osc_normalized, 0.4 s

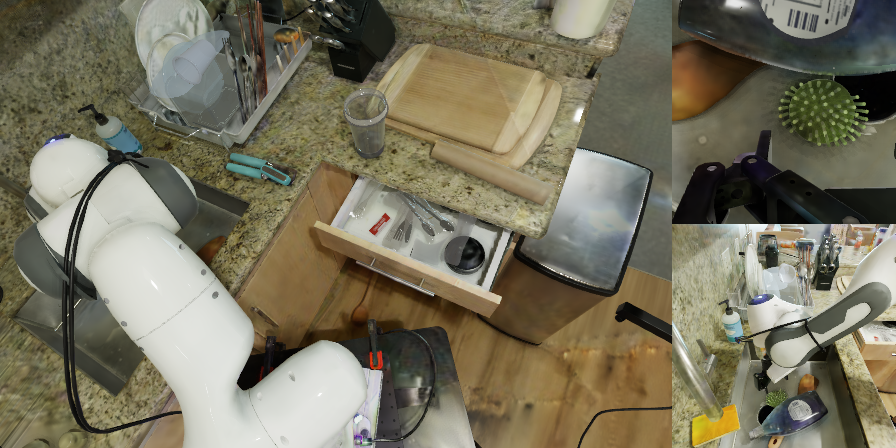R 520 439 99, -17 -2 -99, -7 100 -1, 89. Camera -30 -154 983, 49 7 -87, -12 -98 -15

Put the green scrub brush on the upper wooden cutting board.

[-0.042, 0.008, -0.324, -0.001, -0.011, 0.004, -1.00]
